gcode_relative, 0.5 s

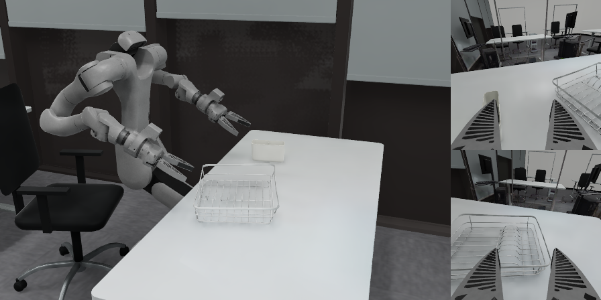R 351 -287 171, 87 15 -47, 20 -98 7, 106. L 386 242 183, 89 -12 -44, -17 -98 -8, 107. Camera 995 -1671 813, -32 88 -34, 94 34 0

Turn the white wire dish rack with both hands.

T1 G91 G1 X-9.8 Y-19.3 Z-21.6 A32.7 B13.1 C6.2 S78.6
T2 G91 G1 X41.0 Y-40.3 Z-22.9 A-26.6 B14.9 C-6.5 S78.9
